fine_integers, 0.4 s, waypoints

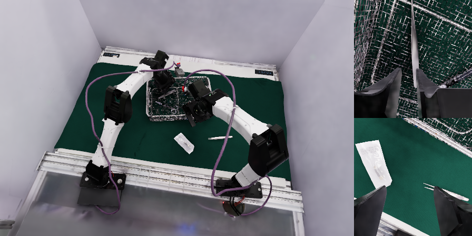R 272 -111 127, 29 20 -94, 56 -83 -1, 62. L 499 69 48, 22 -36 -91, -87 -49 -2, 21. Camera -159 -41 932, 48 3 -88, 6 -100 0
27221,-11071,12721,-28593,-8705,-5153,6235,49866,6873,4812,24876,-14694,5622,2075

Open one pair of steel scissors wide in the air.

33951,-10300,11759,-29640,-6224,-4854,2878,48272,8846,8385,24955,-14699,4966,2152
